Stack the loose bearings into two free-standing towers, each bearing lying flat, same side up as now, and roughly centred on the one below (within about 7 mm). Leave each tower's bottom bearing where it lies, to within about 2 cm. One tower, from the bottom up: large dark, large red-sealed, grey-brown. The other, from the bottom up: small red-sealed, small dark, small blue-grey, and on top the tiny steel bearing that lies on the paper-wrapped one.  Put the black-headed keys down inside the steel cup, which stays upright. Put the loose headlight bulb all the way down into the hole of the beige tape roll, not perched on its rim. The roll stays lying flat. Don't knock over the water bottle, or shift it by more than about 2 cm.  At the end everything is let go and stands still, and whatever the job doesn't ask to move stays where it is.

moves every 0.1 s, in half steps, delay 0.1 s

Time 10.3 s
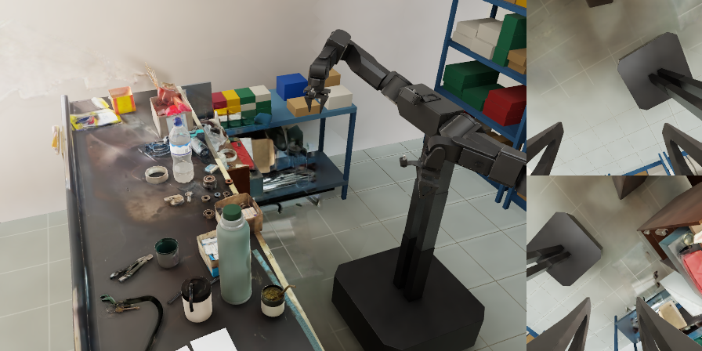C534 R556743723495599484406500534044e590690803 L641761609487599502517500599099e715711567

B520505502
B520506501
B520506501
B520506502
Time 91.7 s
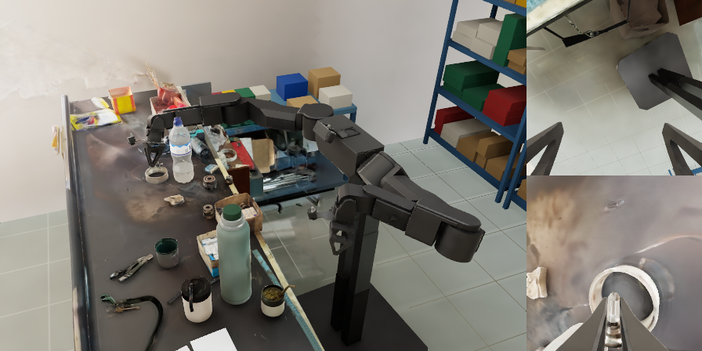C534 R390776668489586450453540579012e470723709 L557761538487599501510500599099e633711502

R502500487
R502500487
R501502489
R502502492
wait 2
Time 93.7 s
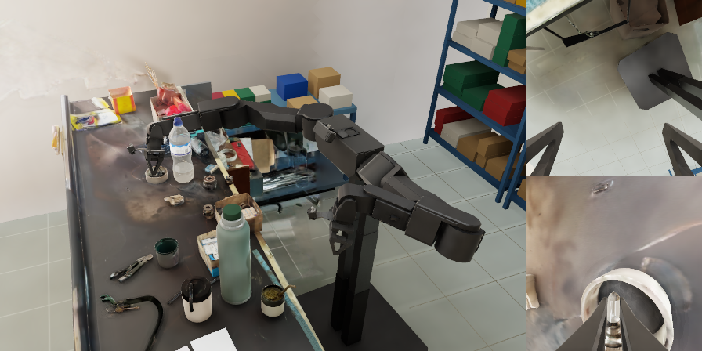C534 R391784666494588453461541582012e468725705 L557761538487599501510500599099e633711502

R500506500
hold
hold
R498500499500500500515
R498500499500500500515
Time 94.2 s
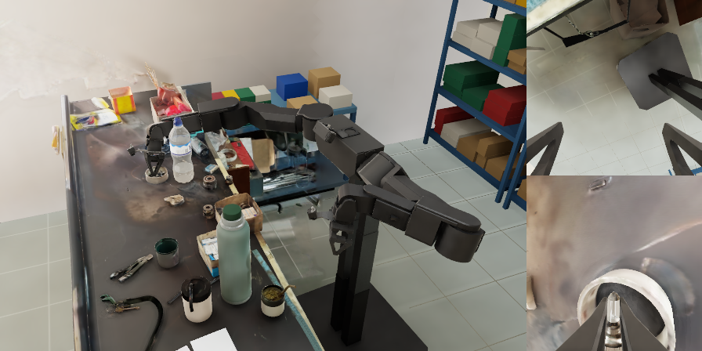C534 R391785665494588453461541582012e468726705 L557761538487599501510500599099e633711502

R500502500502498501513
hold
hold
hold
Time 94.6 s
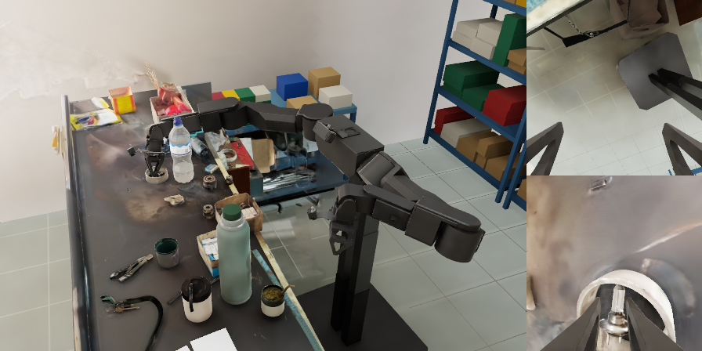C534 R391785665494588453460541582025e468726705 L557761538487599501510500599099e633711502

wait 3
R500460500
R499424502
R495418515501492512500
R493436537503484521500
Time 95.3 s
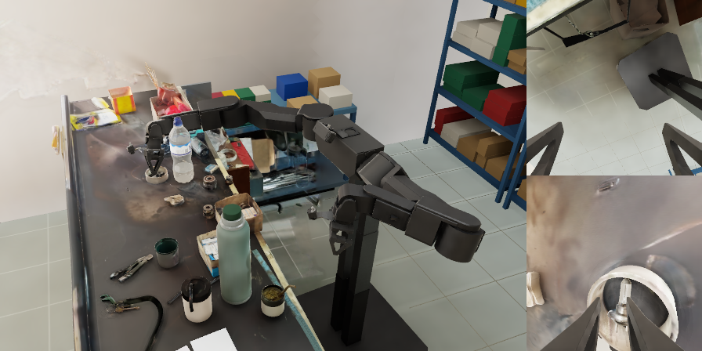C534 R391780665495589454459540582025e468724705 L557761538487599501510500599099e633711502

R500474564509482522500
R499488571512480526500
R499482566512478526500
R498478564512478526500
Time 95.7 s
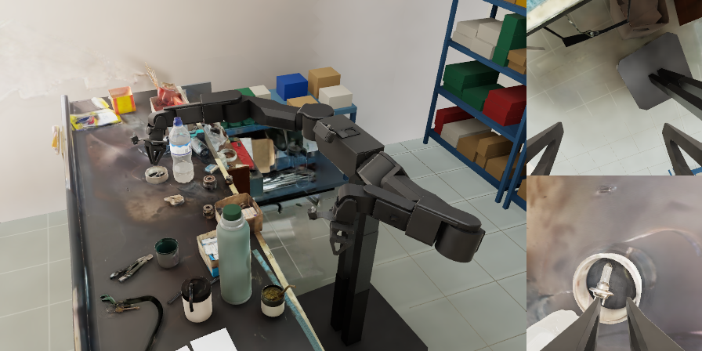C534 R391776673488590459443528577025e471721711 L557761538487599501510500600099e633711502

R496476563512478526500
R497478567513480524500
R495478571513480524500
R496478573513480524500
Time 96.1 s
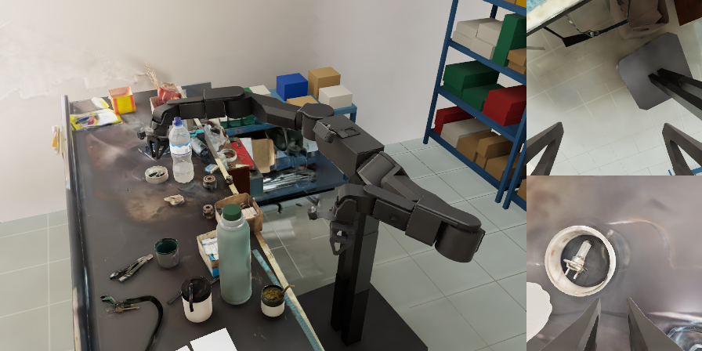C534 R391776685479592466423506564025e474719716 L557761538487599501510500600099e633711502

R495478575513482524500
R495478575516482523500
R497476570516482521500
R498476564515480520500
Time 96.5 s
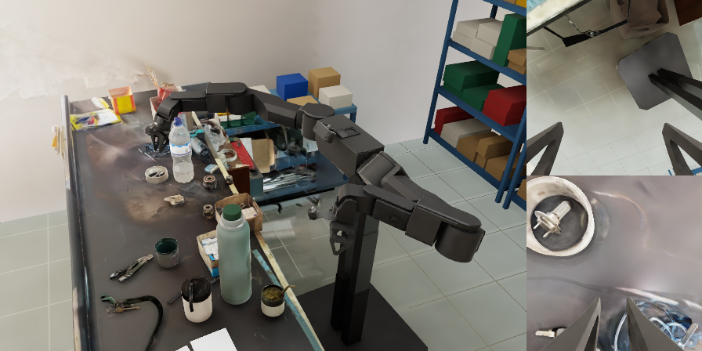C534 R391775697471591472414488551025e476717719 L557761538487599501510500600099e633711502

R502478556517478519500
R503478550518478518500e521488530
R509480536517474515500
R506478514511474514500
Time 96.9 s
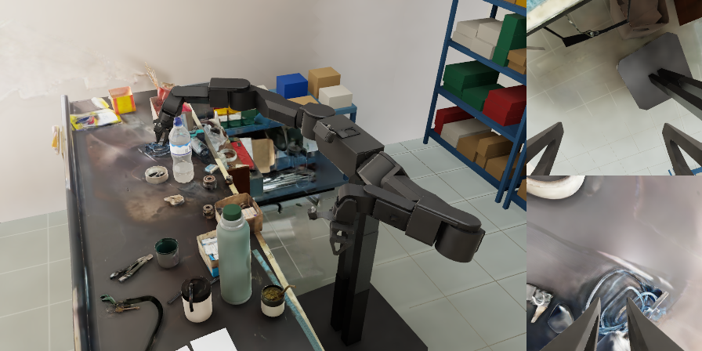C534 R391775710463591482409469529025e479714724 L557761538487599501510500600099e633711502

R513480511519472511500
R514480507519470511500
R518486504521470508500
R521488501520470505500
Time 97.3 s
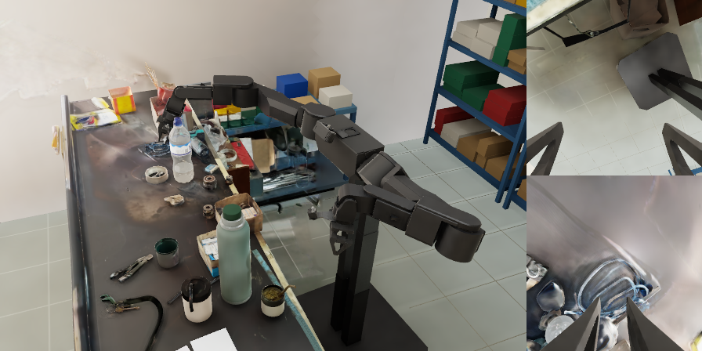C534 R393774713460591488408461505025e482712727 L557761538487599501510500600099e633711502

R521488493521468503500
R523490489521470501500
R524492487522470500500
R527492482521470499500
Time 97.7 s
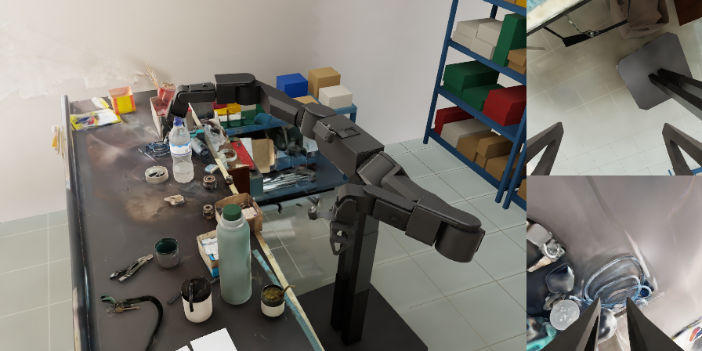C534 R397774714462592494410461482025e484711729 L557761538487599501510500600099e633711502

R527492480521470499500
R528492478521468497500
R527494475520468494500
R527494471520470494500
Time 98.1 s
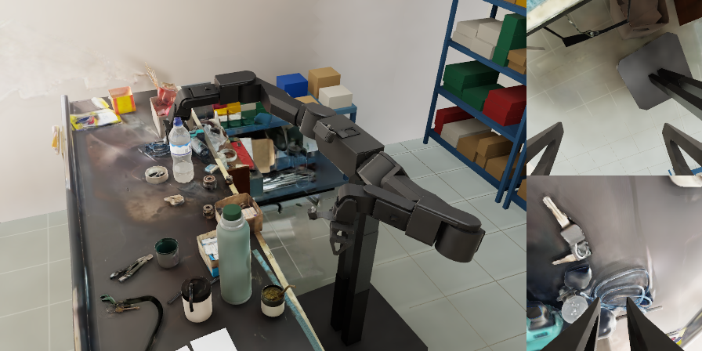C534 R403775710466594503416470455025e485708729 L557761538487599501510500600099e633711502

R528494469521470493500
R525492461520466492500
R525492461520466492500
R525492467519468493500
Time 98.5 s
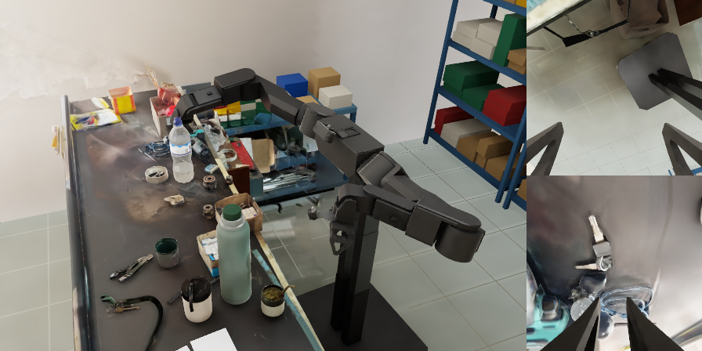C534 R408776707471595511425485435025e484705727 L557761538487599501510500600099e633711502

R516492477511480496500
R512492479508484497500e499504502
R511494481509482495500e499508502
R516506472503482493500
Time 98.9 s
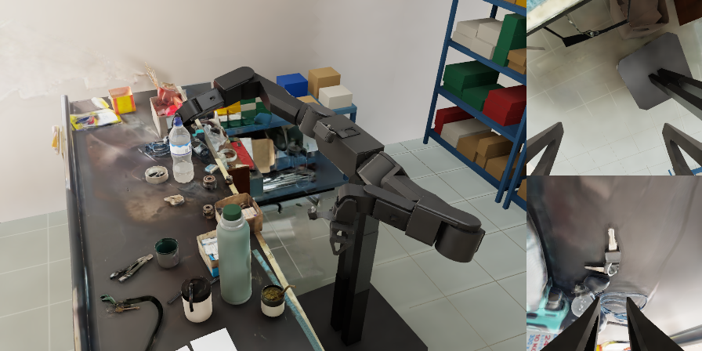C534 R411776704474595517435496424025e483703725 L557761538487599501510500600099e633711502

R514504485506486496500
R508506488504492497500
R503504490
R499506493e498518508
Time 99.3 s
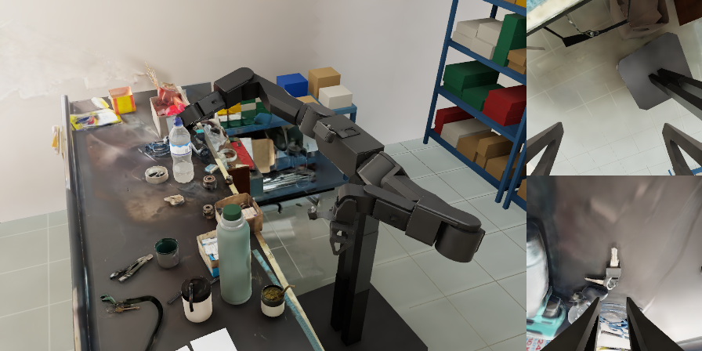C534 R414778702476595518440500420025e483703724 L557761538487599501510500600099e633711502

R500508496e499522511
R504506491
R503496499
R502494501
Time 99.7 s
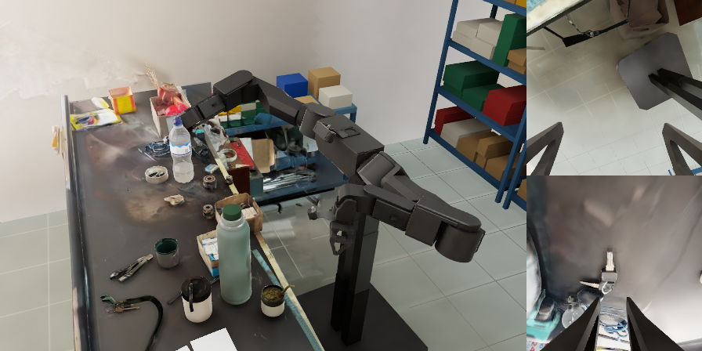C534 R413780701475595519441501419025e481706724 L557761538487599501510500600099e633711502

R502494501
R502494501
R502494501
R501494498
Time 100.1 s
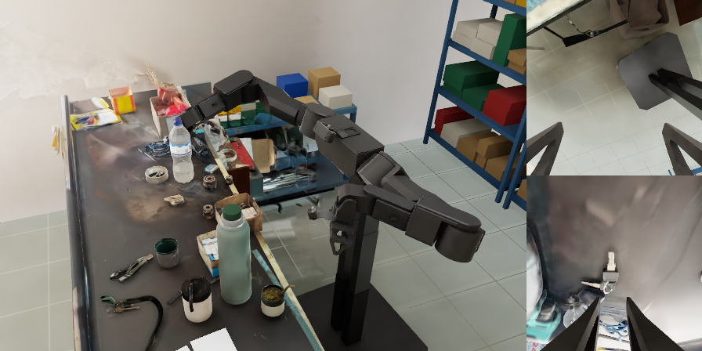C534 R413779701475595519441501419025e482706725 L557761538487599501510500600099e633711502

R499494497
hold
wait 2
R501512503499500502506
R503524504499500502506
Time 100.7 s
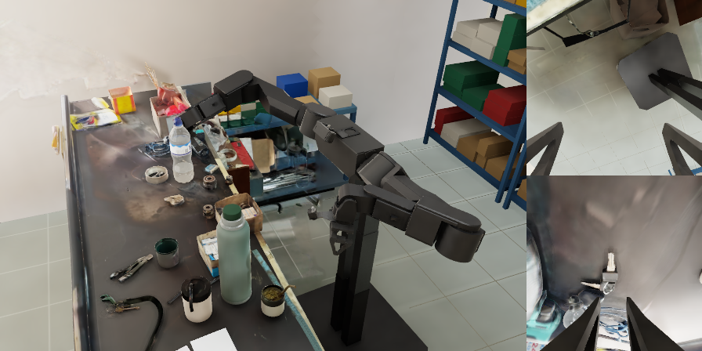C534 R413779701475595518441500419026e482707725 L557761538487599501510500600099e633711502

R509536504
R507528503
R504520500
R503518499
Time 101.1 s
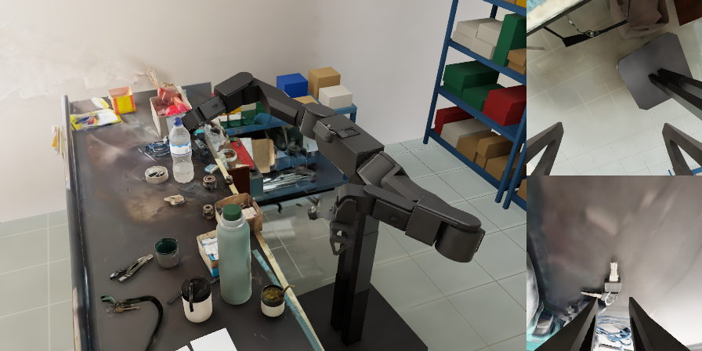C534 R413783701474595518441499419030e482709726 L557761538487599501510500600099e633711502

R504524500
R504522502
R502520501
R501518503
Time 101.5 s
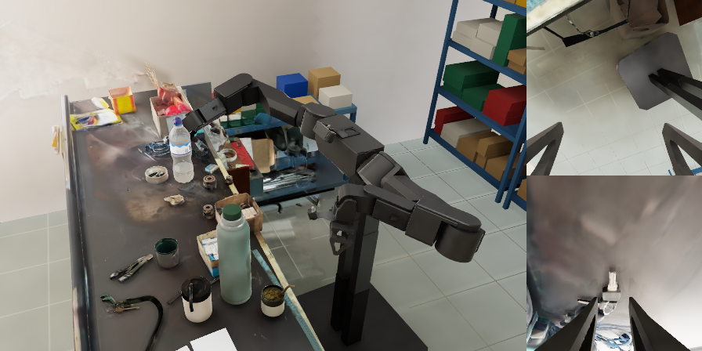C534 R414786701474595518441499419030e482710726 L557761538487599501510500600099e633711502

R501512503
R500508504
R501504503
R501506503
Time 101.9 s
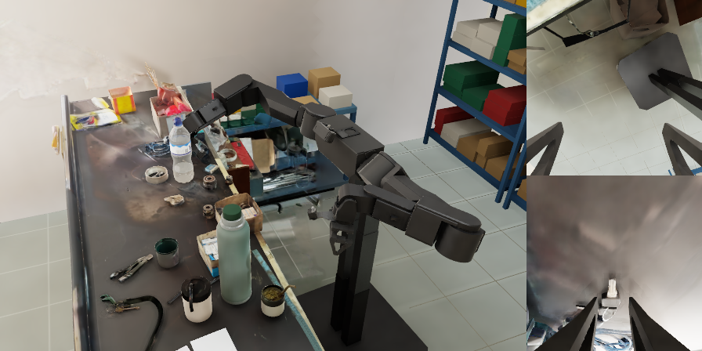C534 R414787701474595518442499419030e481711726 L557761538487599501510500600099e633711502

R501506503
R502506505
R500504504
hold
hold
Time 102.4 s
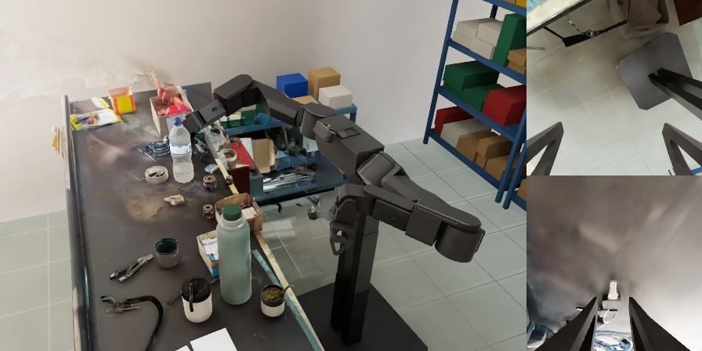C534 R414788701475595518441500419030e481711726 L557761538487599501510500600099e633711502

hold
hold
hold
R500498500500500500478
R500498500500500500478
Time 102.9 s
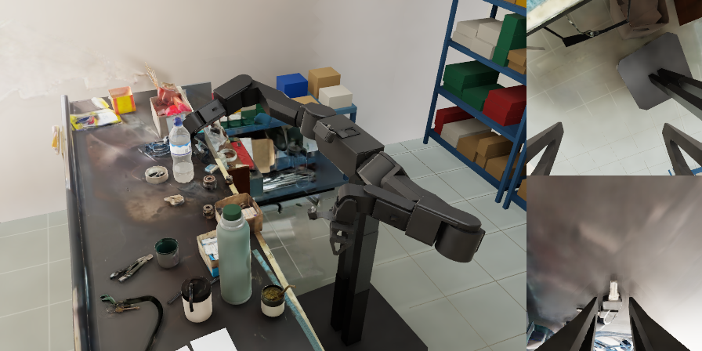C534 R414788701475595518441500419025e481711726 L557761538487599501510500600099e633711502

R500498500500500500489
R504500502
hold
hold
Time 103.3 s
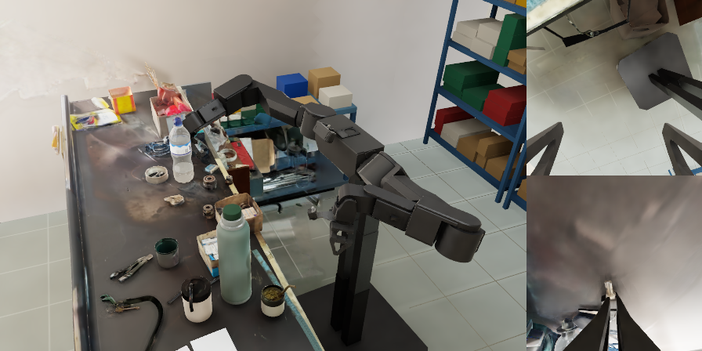C534 R413788701474595517441499419006e481711726 L557761538487599501510500600099e633711502

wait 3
R502462501
R502426501
R507412490490494506500
R520420476478490509500
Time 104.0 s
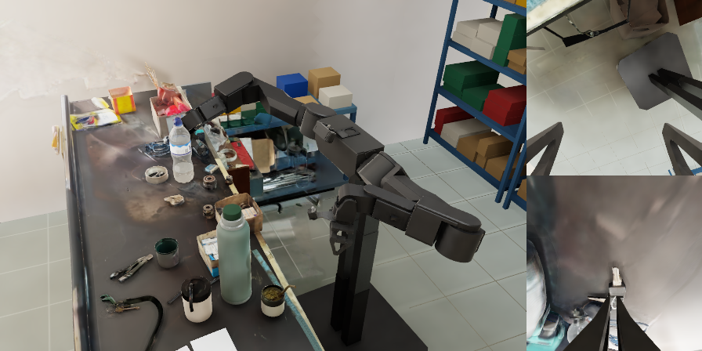C534 R415781701477596517441500419006e484708728 L557761538487599501510500600099e633711502

R544438479471490510500
R549438472463488511500
R550430460461486512500
R549426453460488514500
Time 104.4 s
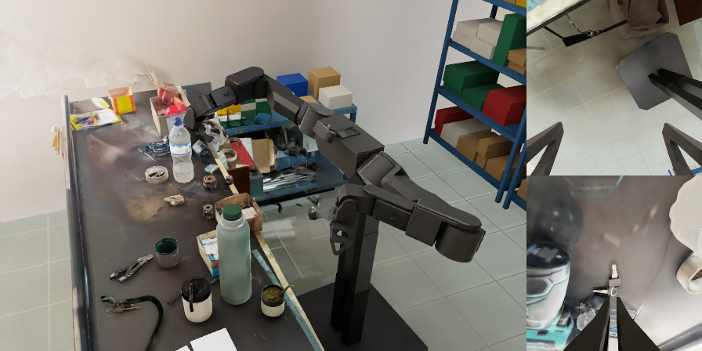C534 R424772699473596496445481418006e494708739 L557761538487599501510500600099e633711502

R547434445463490513500
R541440447467496513500
R529448454477496511500
R523458449480500508500
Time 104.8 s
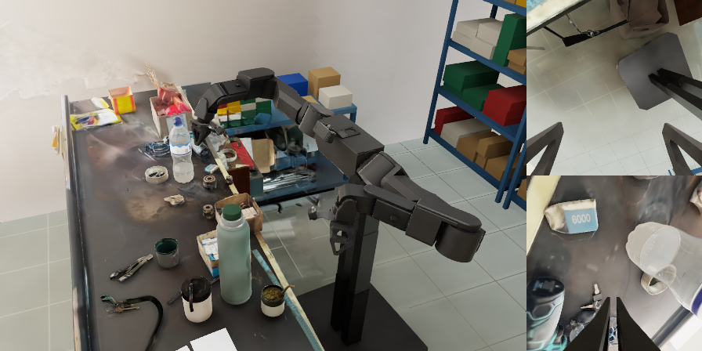C534 R434763689469591471449459424006e504712748 L557761538487599501510500600099e633711502

R524466436479506503500
R523468433480504504500
R514478458488500503500
R506484456493504501500
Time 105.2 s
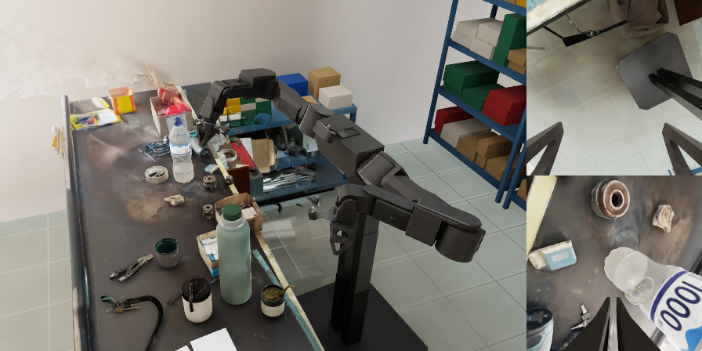C534 R440758678468586459446448434006e505713749 L557761538487599501510500600099e633711502

R507488435490510497500
R501488438491504500500
R501490438492506498500
R501494434494514495500
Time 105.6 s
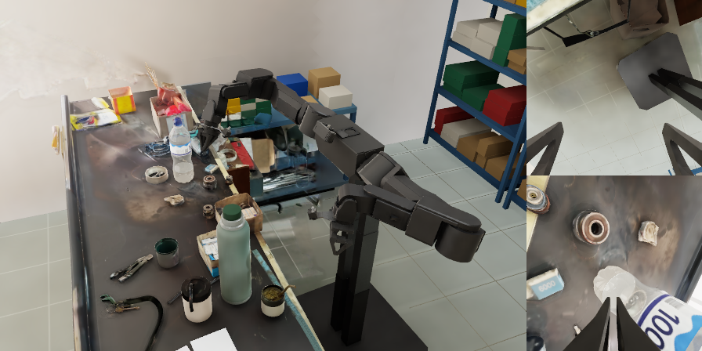C534 R442757669469584455441446440006e502712746 L557761538487599501510500600099e633711502

R502498423495512493500
R502500445495506496500
R497500450497508496500
R495500436496514494500
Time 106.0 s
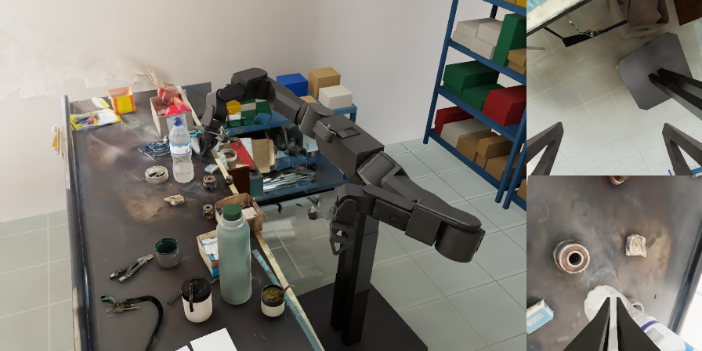C534 R442757656467582454432445451006e495709740 L557761538487599501510500600099e633711502

R500502418496510494500
R501500443497504496500e464498465
R497500450500508496500e467502467
R492492434495516493500
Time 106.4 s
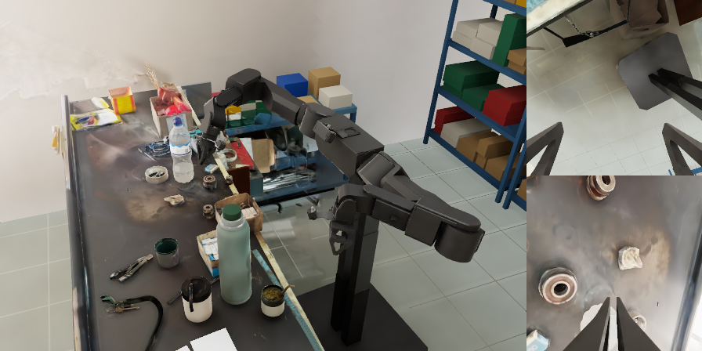C534 R442759645467583455425448459006e488707733 L557761538487599501510500599099e633711502

R489486413495514497500
R494490437496508498500
R491496445497508496500
R481494438495518496500
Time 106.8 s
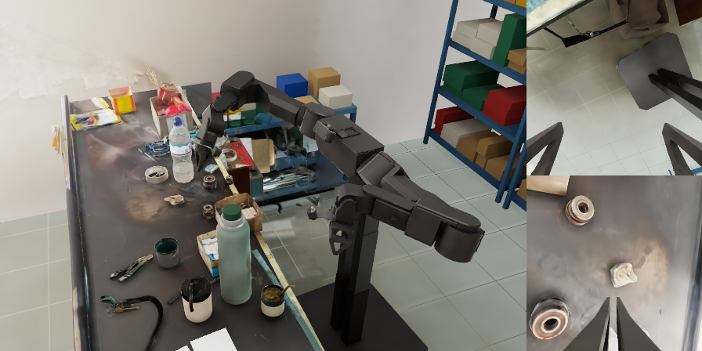C534 R440758633466583456419450470006e482706724 L557761538487599501510500599099e633711502

R483496419497518496500
R495498440499508497500
R493498446500508496500
R480496440496518494500
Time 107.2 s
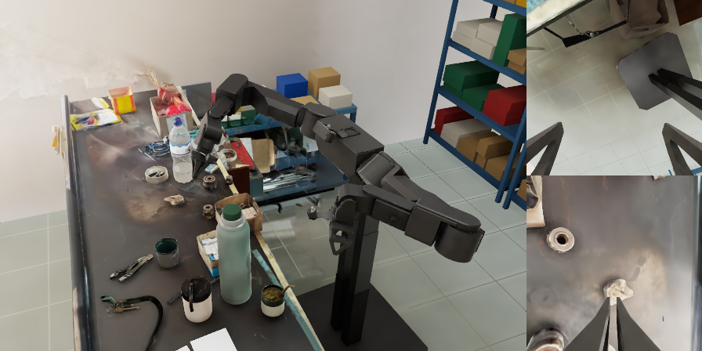C534 R439758622464583458415452478006e476705715 L557761538487599501510500599099e633711502

R482496418495518496500e463508425
R494498439497510496500e475510446
R491492440495510497500
R481484433495518497500
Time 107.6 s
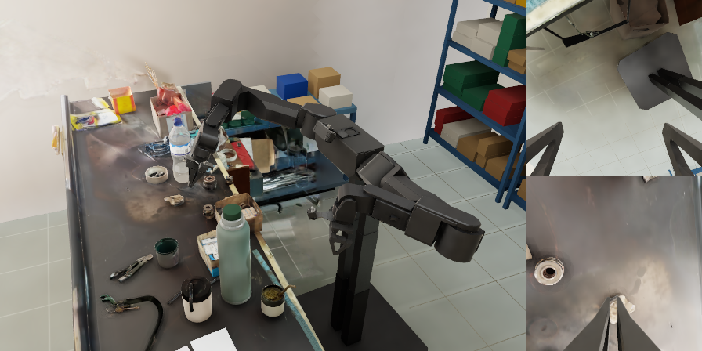C534 R435759611463585462410457492006e471706703 L557761538487599501510500599099e633711502

R486488413494518495500
R496492434495510497500
R491490440496510498500
R482488436495518497500
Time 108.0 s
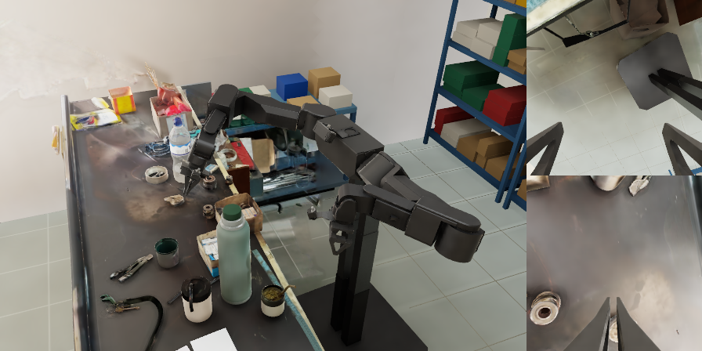C534 R433759599461585465409460503006e467707691 L557761538487599501510500599099e633711502

R484488413493520497500e484516417
R498490435495510497500e488516441
R492492438493512497500
R479486437493520497500
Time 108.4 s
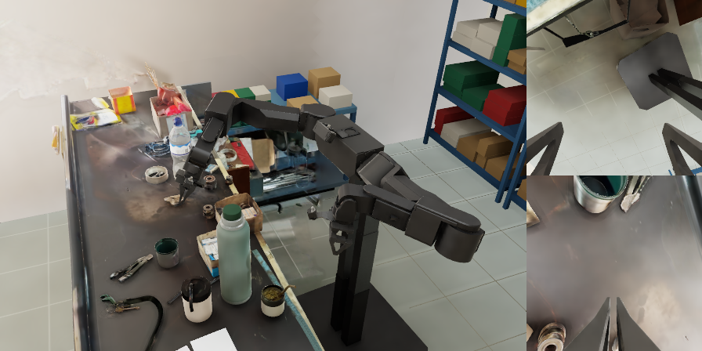C534 R431760588460586467408462513006e465709680 L557761538487599501510500599099e633711502

R483486414491520496500
R497490432495510497500
R493492441495512497500
R482490436493520497500
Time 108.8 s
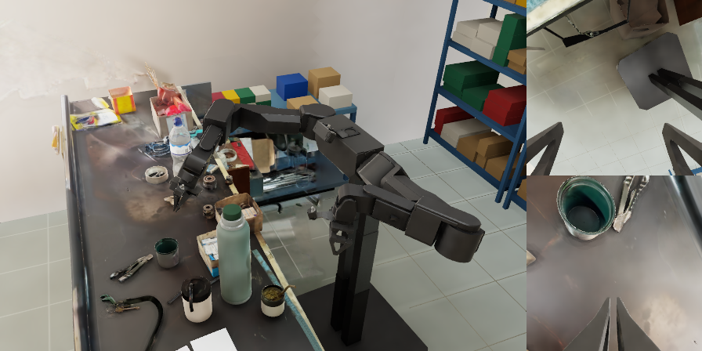C534 R428759575457585470410465527006e465710665 L557761538487599501510500599099e633711502

R484490417491522496500
R499492433493512497500
R494492444495512497500
R483490448493518497500
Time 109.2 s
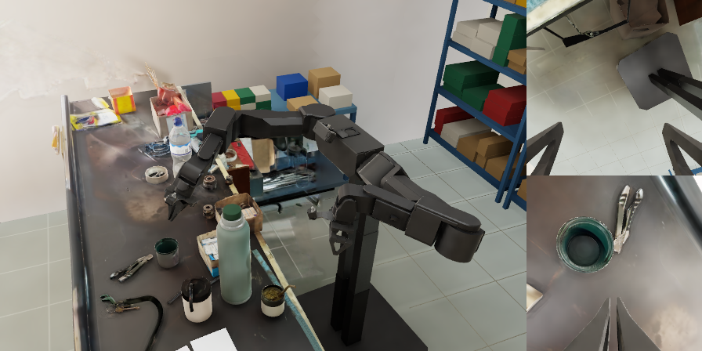C534 R425759564455585472414467539006e467711652 L557761538487599501510500599099e633711502

R487490438493518497500
R501492447495510497500
R497494461495508497500
R492494470495510497500
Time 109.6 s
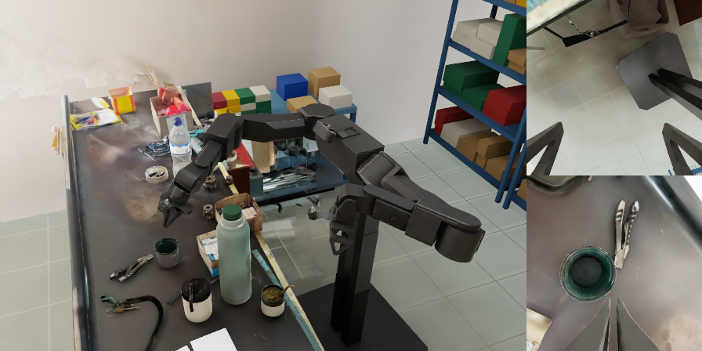C534 R423759555454585474417469547006e471712641 L557761538487599501510500600099e633711502

R492496472495510497500
R503496466496504498500
R506494469496504498500
R502494477496504498500
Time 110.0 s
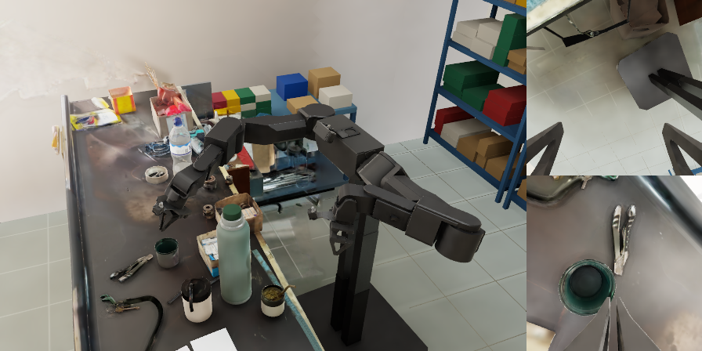C534 R421759552453585476420471552006e473712636 L557761538487599501510500600099e633711502

R503500484
R506506487
R508508488
R508504488
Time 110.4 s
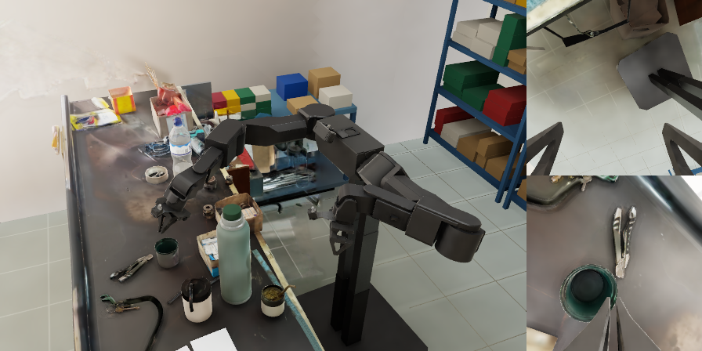C534 R421761550453585477421471554006e474713633 L557761538487599501510500600099e633711502

R507496490
R505492489
R505492489
R505492489
R508494488
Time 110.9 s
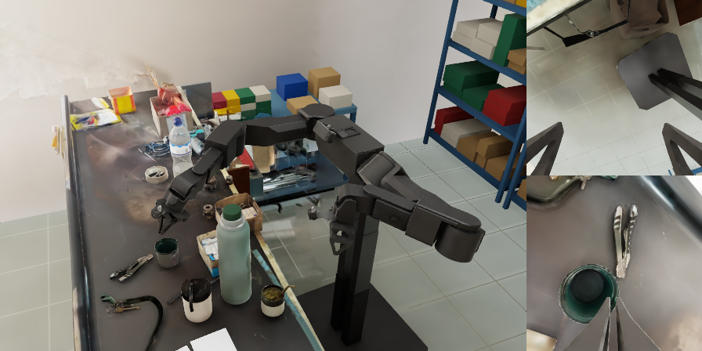C534 R420761550453585477421471554006e474714633 L557761538487599501510500600099e633711502

R507494490
R505496494
R502496496
hold
